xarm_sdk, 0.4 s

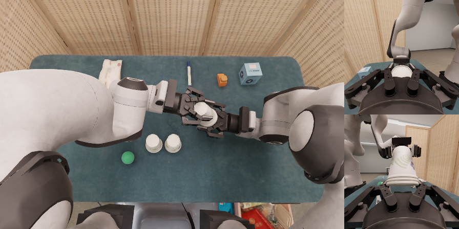R 432 -105 144, 10 99 14, 99 -10 3, 74. L 428 -123 226, -10 -99 -13, -99 10 -4, 46. Camera 171 -1 835, 36 0 -93, 6 -100 2
right.set_servo_cartesian([432.3, -105.5, 143.7, 11.2, -82.1, -106.9])
right.set_gripper_position(739)
left.set_servo_cartesian([428.0, -122.9, 226.1, -161.6, -81.9, -114.2])
left.set_gripper_position(463)

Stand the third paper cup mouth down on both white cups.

right.set_servo_cartesian([432.5, -105.4, 143.5, 11.3, -82.1, -107.1])
right.set_gripper_position(671)
left.set_servo_cartesian([427.9, -119.0, 232.7, -161.4, -81.8, -114.3])
